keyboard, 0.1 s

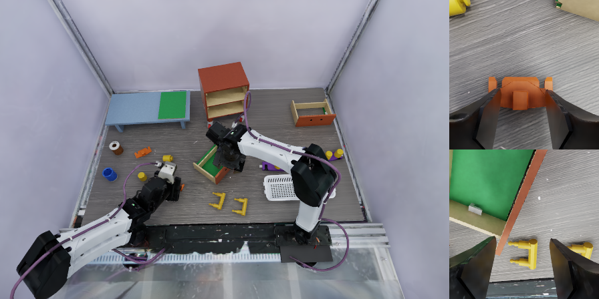R 2 830 406, -4 96 27, 95 11 -28, 55. L -217 901 365, 27 55 79, 94 0 -33, 49. Camera 929, -1 86 51, 100 1 0

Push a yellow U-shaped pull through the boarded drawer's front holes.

R> a1 s5 i2 q4 j1 z4 L> f2 s1
